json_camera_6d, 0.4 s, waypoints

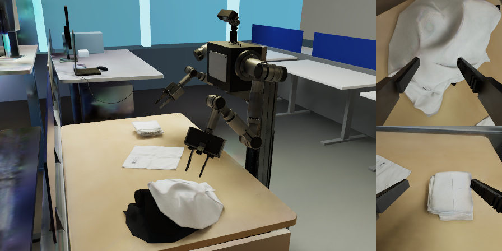R -191 -138 2293, -73 68 -6, -38 -34 86, 92. L 23 193 1476, -35 94 3, -91 -35 23, 56. Base. Head 0 50. Camera 862, 0 -94 -34
{"right": {"position": [-0.191, -0.138, 2.293], "rotation": [-0.561, -0.651, -0.511, -0.381, -0.344, 0.858], "gripper": 0.092}, "left": {"position": [0.023, 0.193, 1.476], "rotation": [-0.230, -0.050, -0.972, -0.908, -0.349, 0.232], "gripper": 0.056}, "base": [0.000, 0.000, 0.000], "head": [0.000, 0.871]}

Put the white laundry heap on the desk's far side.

{"right": {"position": [-0.191, -0.138, 2.293], "rotation": [-0.562, -0.650, -0.511, -0.381, -0.345, 0.858], "gripper": 0.092}, "left": {"position": [0.014, 0.230, 1.481], "rotation": [-0.232, -0.045, -0.972, -0.910, -0.342, 0.233], "gripper": 0.033}, "base": [0.000, 0.000, 0.000], "head": [0.000, 0.870]}
